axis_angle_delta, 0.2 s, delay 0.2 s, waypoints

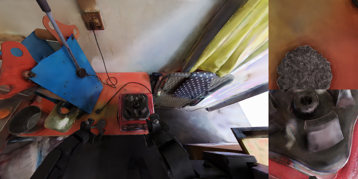R 289 -37 955, 70 32 -63, 40 -91 -1, 0. L 286 261 781, 55 -33 -77, -49 -87 2, 99. Base. Camera 219 26 1381, 50 0 -86, 0 -100 0

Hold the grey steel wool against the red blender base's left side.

right position: -0.2 -0.1 -0.4; rotation: -0.92 0.36 -0.13 0.3
left position: -0.2 1.1 -0.3; rotation: 0.83 0.51 0.22 1.3; gripper: 10.0
base: 0.0 0.0 0.0
